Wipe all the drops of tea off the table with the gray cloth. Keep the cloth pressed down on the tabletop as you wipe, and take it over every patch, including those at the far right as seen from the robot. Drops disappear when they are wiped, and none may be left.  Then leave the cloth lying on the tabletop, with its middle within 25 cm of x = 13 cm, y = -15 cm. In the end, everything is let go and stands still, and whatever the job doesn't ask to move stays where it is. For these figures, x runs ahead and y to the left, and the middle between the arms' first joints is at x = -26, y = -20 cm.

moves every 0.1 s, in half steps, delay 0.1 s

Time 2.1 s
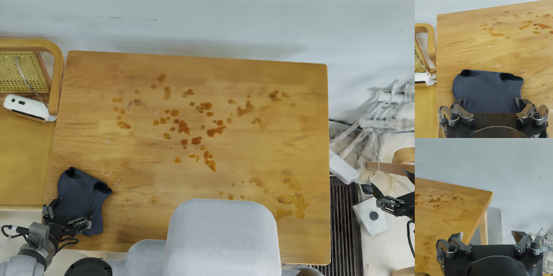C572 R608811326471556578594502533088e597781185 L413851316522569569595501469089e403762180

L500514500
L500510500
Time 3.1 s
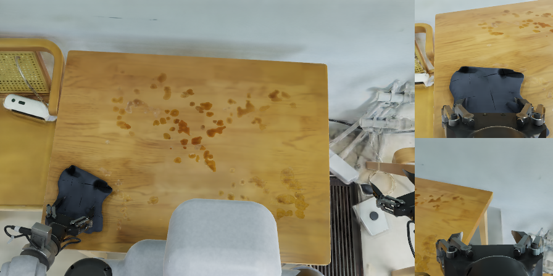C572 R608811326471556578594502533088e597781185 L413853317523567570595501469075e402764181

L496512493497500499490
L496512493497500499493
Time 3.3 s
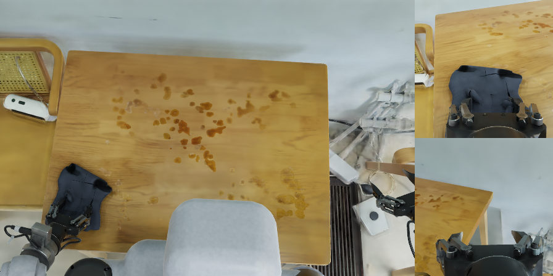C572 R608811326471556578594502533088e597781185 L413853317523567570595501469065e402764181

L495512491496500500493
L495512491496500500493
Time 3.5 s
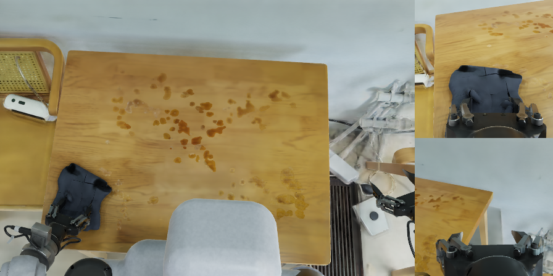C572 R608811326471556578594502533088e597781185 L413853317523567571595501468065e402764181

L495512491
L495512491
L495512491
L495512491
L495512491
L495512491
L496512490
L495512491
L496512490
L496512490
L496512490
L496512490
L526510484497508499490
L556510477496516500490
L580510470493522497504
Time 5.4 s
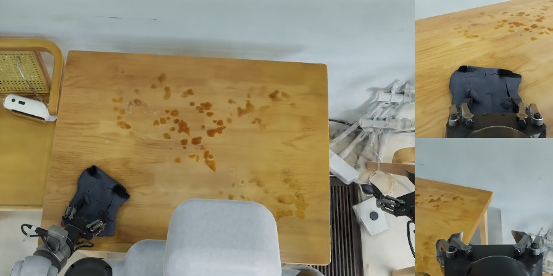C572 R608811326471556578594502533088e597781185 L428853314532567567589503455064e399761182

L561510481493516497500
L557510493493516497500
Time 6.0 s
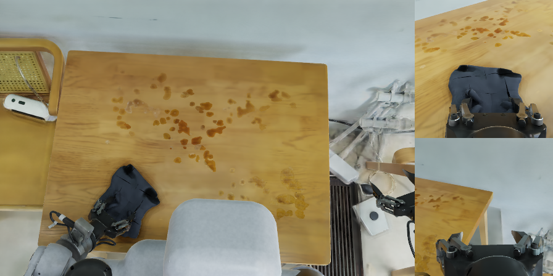C572 R608811326471556578594502533088e597781185 L447853315545567559578502438064e388766191

L544508534496528500500
L517508551496534500500
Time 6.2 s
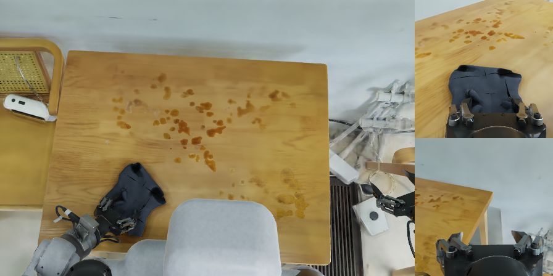C572 R608811326471556578594502533088e597781185 L452853317549567555574501433064e383769197

L482510558498534501500
L466510544499520503500
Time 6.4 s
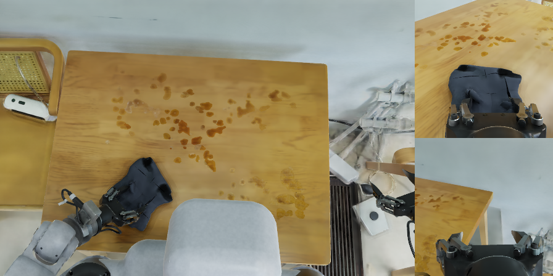C572 R608811326471556578594502533088e597781185 L454853322557567547564499423064e374774207

L452512541500514504500
L446510542498518504500
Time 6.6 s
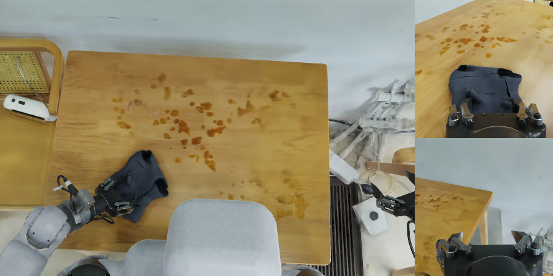C572 R608811326471556578594502533088e597781185 L452853326560567544559500419064e370774214

L431510556498520504500
L446512542499512503500
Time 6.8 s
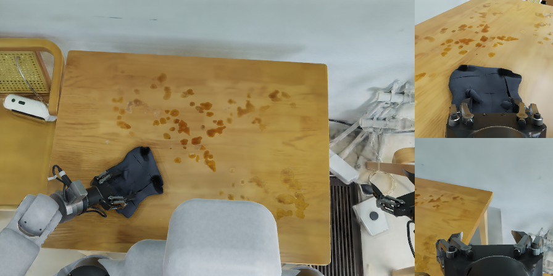C572 R608811326471556578594502533088e597781185 L447853330563567539552500415064e366774220

L456512548499510503500
L465510554497516502500
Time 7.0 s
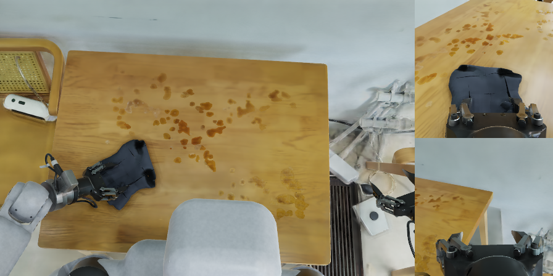C572 R608811326471556578594502533088e597781185 L443853335565567536548501412064e363773227

L458510570498520504500
L468510548498514504500
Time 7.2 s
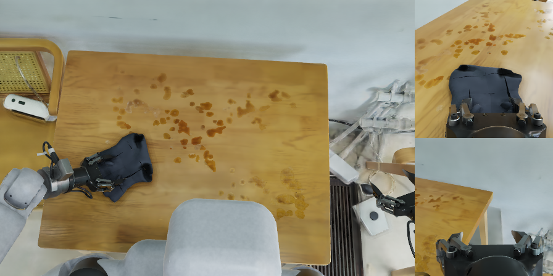C572 R608811326471556578594502533088e597781185 L441853341567567532542501409064e360771236

L487510548498514504500
L507510554497518502500
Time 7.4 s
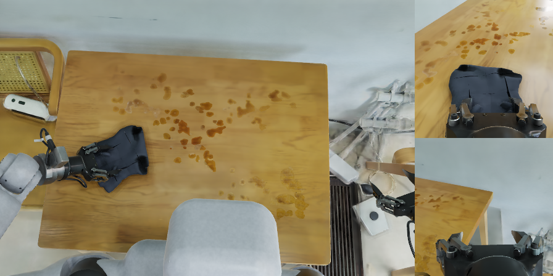C572 R608811326471556578594502533088e597781185 L439853346568567529538501407064e358766247

L508510568498520504500
L499512545498512504500
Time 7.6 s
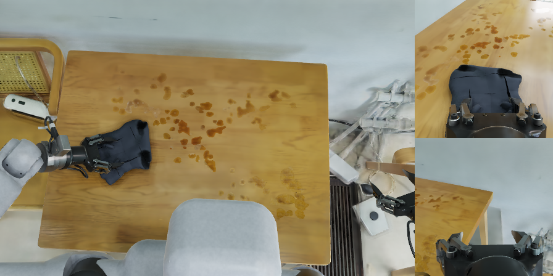C572 R608811326471556578594502533088e597781185 L441853352571567523531500405064e357760259

L515514536498512504500
L538512535498518501500
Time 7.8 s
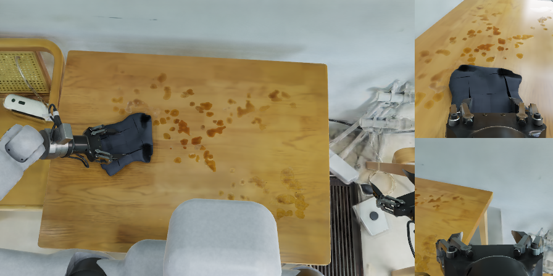C572 R608811326471556578594502533088e597781185 L442853357571567520526501404064e358753271

L548512541499522505500
L531512528498514504500
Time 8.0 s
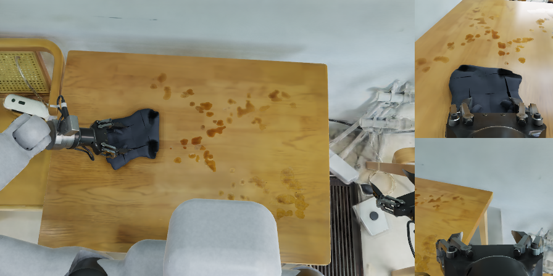C572 R608811326471556578594502533088e597781185 L447853361573567515519501402064e361749282

L539510514498514504500
L554510504497518502500
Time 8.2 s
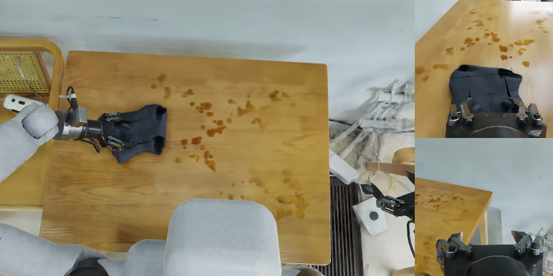C572 R608811326471556578594502533088e597781185 L451853364573567512515501401064e364747290

L569510502497522502500
L546510495497516502500
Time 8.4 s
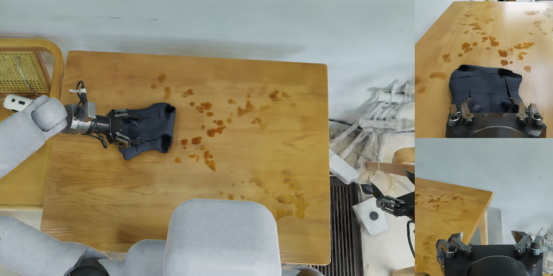C572 R608811326471556578594502533088e597781185 L458853366573568508509502400064e368746297

L545510482497508502500
L557510470
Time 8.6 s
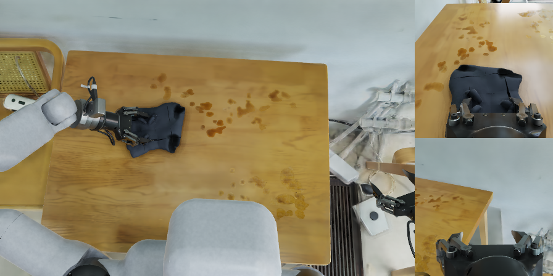C572 R608811326471556578594502533088e597781185 L462853366573568505505502400064e370745301

L574510464
L552510466
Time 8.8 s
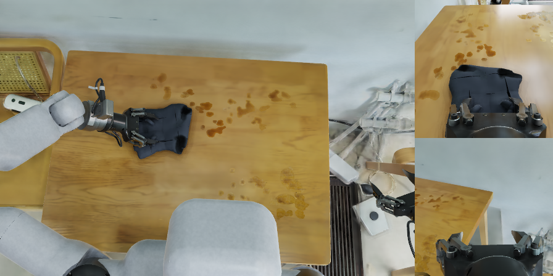C572 R608811326471556578594502533088e597781185 L469852365573568505505502400064e371745303

L546510460
L553510456
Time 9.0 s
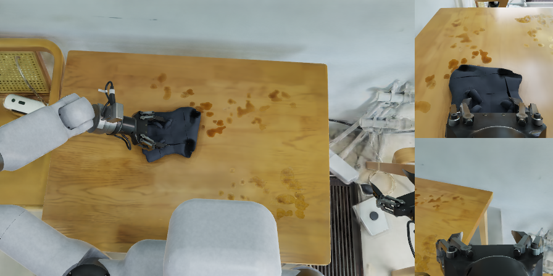C572 R608811326471556578594502533088e597781185 L474852363574568504504502400064e372745305

L564508444
L545510454
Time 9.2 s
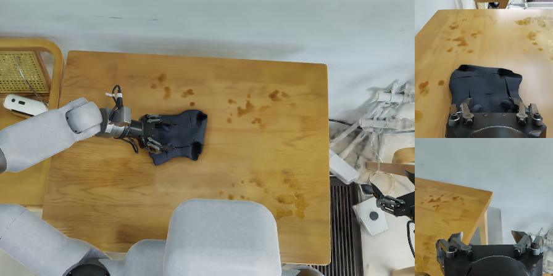C572 R608811326471556578594502533088e597781185 L479852360573568505505502400064e373745306

L550510467
L562510479
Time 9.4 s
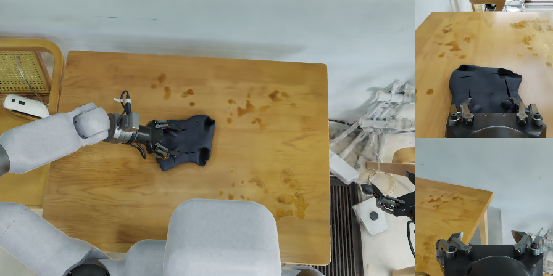C572 R608811326471556578594502533088e597781185 L484852357574568504504502400064e374745307

L573510477
L549510480
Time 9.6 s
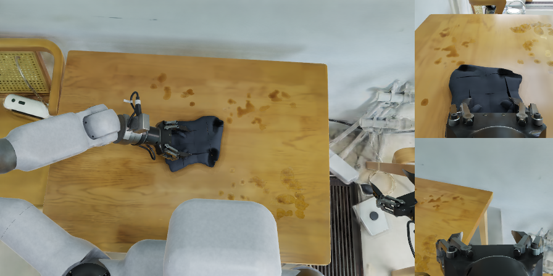C572 R608811326471556578594502533088e597781185 L491852356574568504504502400064e377745311

L547510474
L557510467
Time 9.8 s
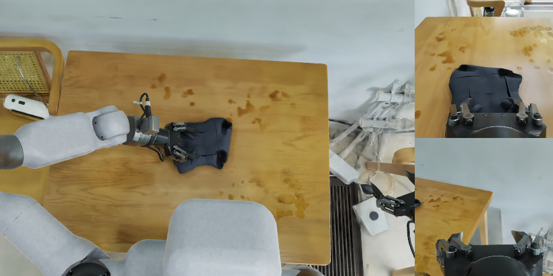C572 R608811326471556578594502533088e597781185 L497852355574567504504502400064e379746314

L568508458
L546510465
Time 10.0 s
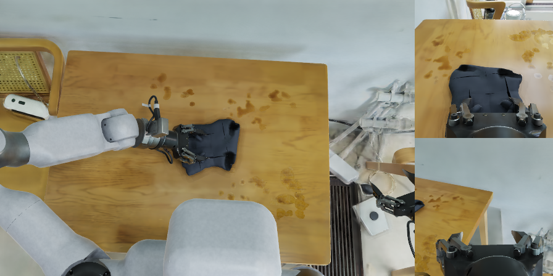C572 R608811326471556578594502533088e597781185 L503852353574568505505502400064e382746317

L538510455
L541510444
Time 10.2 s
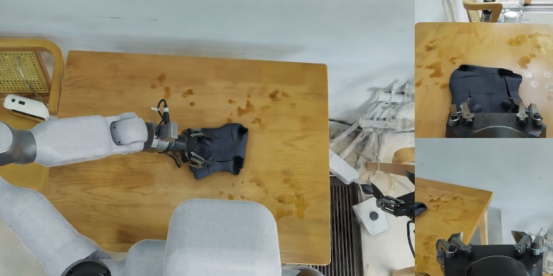C572 R608811326471556578594502533088e597781185 L508852350574567504504502400064e384747319

L550508428
L533510440
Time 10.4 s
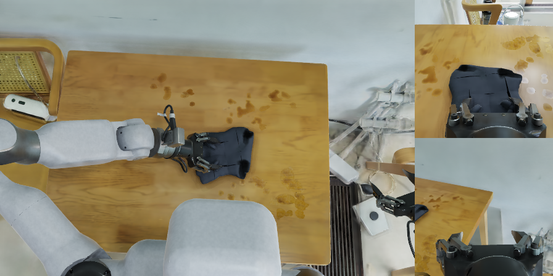C572 R608811326471556578594502533088e597781185 L512852346574568505505502400064e386748321

L528510438
L527510432
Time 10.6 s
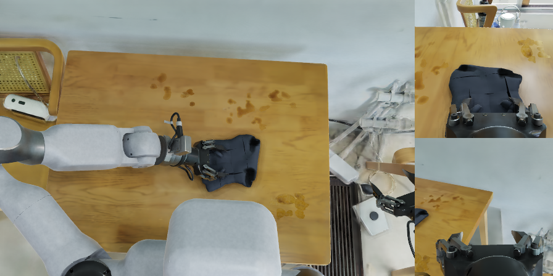C572 R608811326471556578594502533088e597781185 L516852342574567504504502400064e387749323

L532510415
L522510433495504503500
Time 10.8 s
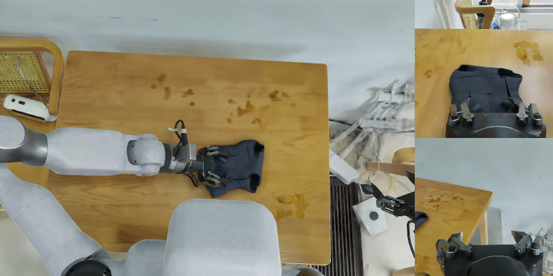C572 R608811326471556578594502533088e597781185 L519852336574567505505502400064e388750324

L512510432495504503500
L506510426
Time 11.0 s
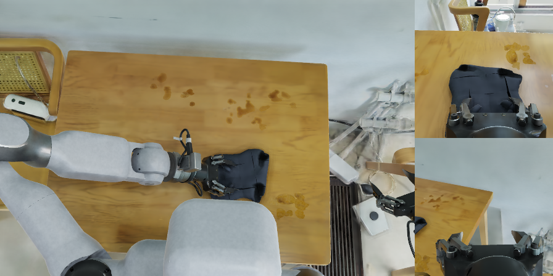C572 R608811326471556578594502533088e597781185 L522852331574567504504502400064e390751325

L506510407
L503510428
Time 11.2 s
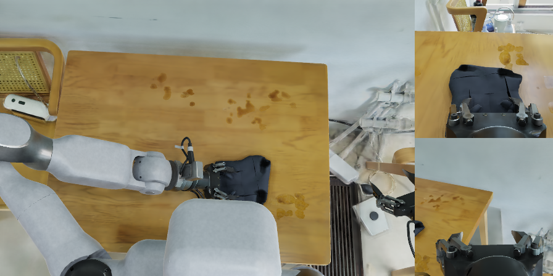C572 R608811326471556578594502533088e597781185 L523852325574567505505502400064e390752326

L512510432
L521510431
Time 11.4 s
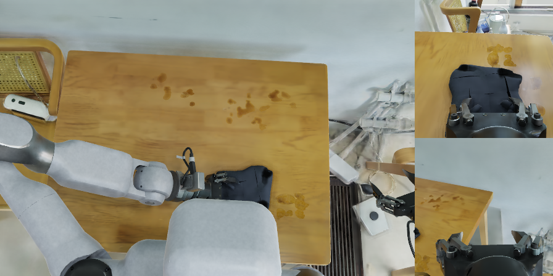C572 R608811326471556578594502533088e597781185 L524852319574567504504502400064e391754326

L530508414
L518508433
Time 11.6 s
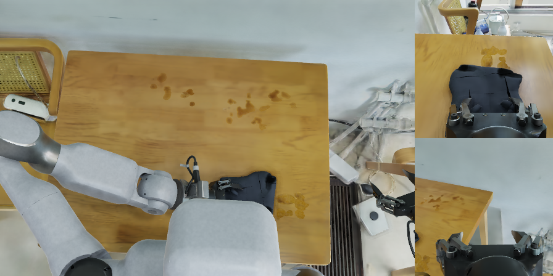C572 R608811326471556578594502533088e597781185 L527852313574567505505502400064e394757329

L534508451
L553508468
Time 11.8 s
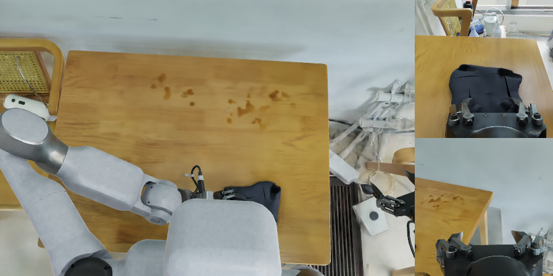C572 R608811326471556578594502533088e597781185 L530852308574568504504501400064e397760331

L568508466
L539508479e563508530
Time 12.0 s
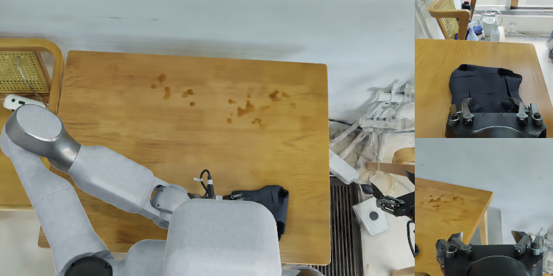C572 R608811326471556578594502533088e597781185 L536852305574568503504501400064e404762335

L540508497e561494526
L552508513
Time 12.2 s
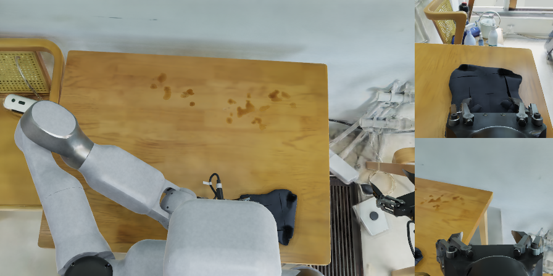C572 R608811326471556578594502533088e597781185 L540852303574568502503500400064e410764338

L569508521
L544508518
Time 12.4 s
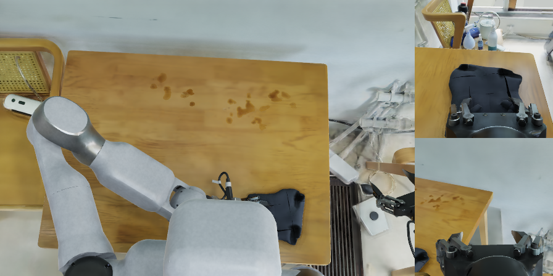C572 R608811326471556578594502533088e597781185 L547852304574568502503500400064e416764340

L534508533
L539508549e533488508
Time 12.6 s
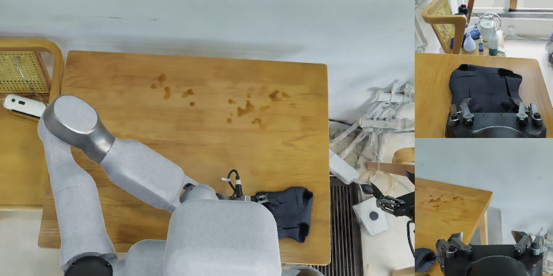C572 R608811326471556578594502533088e597781185 L551852305574568502503500400064e421765342

L537508553e531488509
L511508564
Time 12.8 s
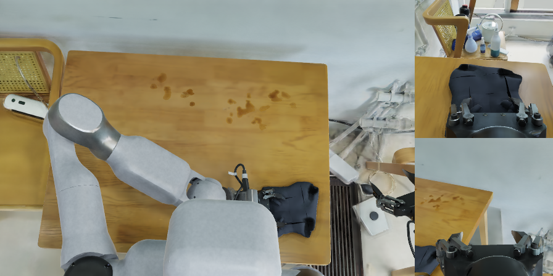C572 R608811326471556578594502533088e597781185 L556852310574568502503500400064e423764342

L490510572
L482510574
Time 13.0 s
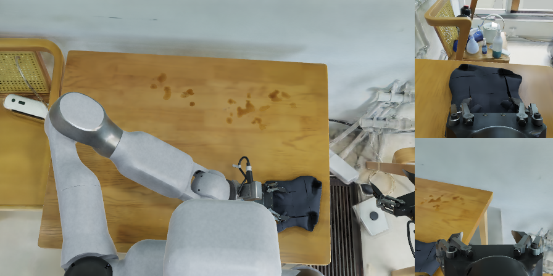C572 R608811326471556578594502533088e597781185 L557852315574567501502499400064e424762342

L471510567
L460510564
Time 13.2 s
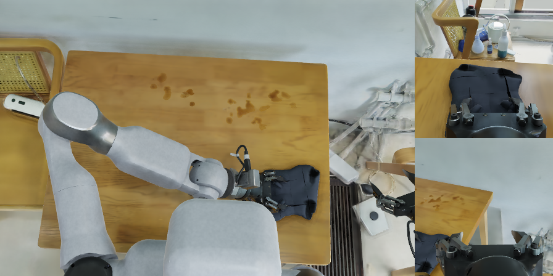C572 R608811326471556578594502533088e597781185 L555852321574567502502500400064e421760342

L453510573
L466510551
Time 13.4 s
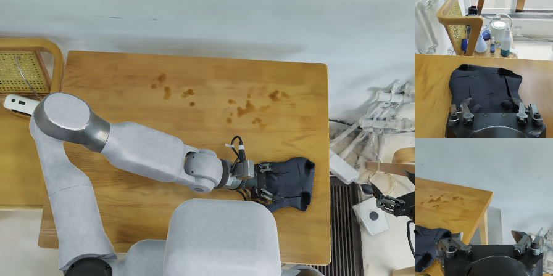C572 R608811326471556578594502533088e597781185 L552852328574567502502500400064e417758340

L478510556
L487510564
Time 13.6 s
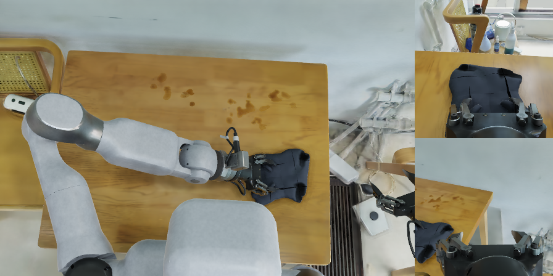C572 R608811326471556578594502533088e597781185 L550852332574567502503500400064e414757340

L485510587
L487510564
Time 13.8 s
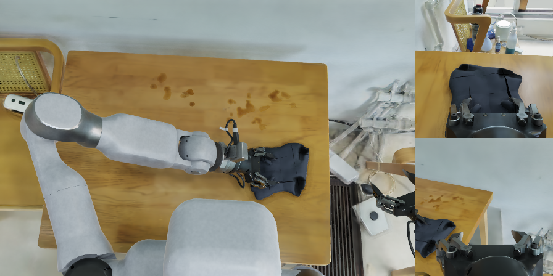C572 R608811326471556578594502533088e597781185 L549852339574567501502500400064e414756339

L494510562e500506500
L502510564e509508504
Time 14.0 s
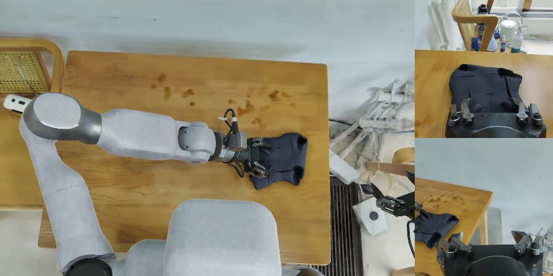C572 R608811326471556578594502533088e597781185 L549852345574568502503500400064e414756339

L505510581
L500512558502498503490
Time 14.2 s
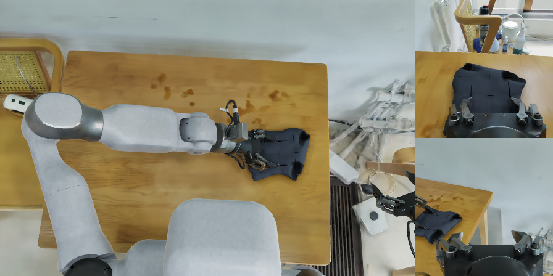C572 R608811326471556578594502533088e597781185 L550851351574567501502500400065e415756340

L501514560
L506514564
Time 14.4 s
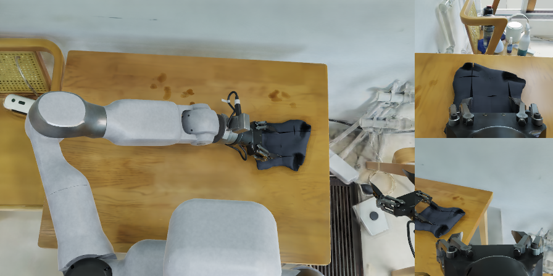C572 R608811326471556578594502533088e597781185 L551851357574567502503501400065e417756340

L508514579499498503494
L503514559499498503494
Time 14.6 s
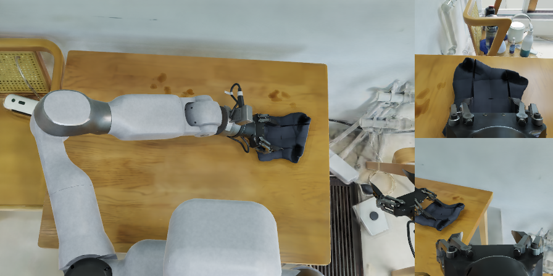C572 R608811326471556578594502533088e597781185 L553851363574567502502501400064e419756341

L500514558499498503495
L500512558499500503505
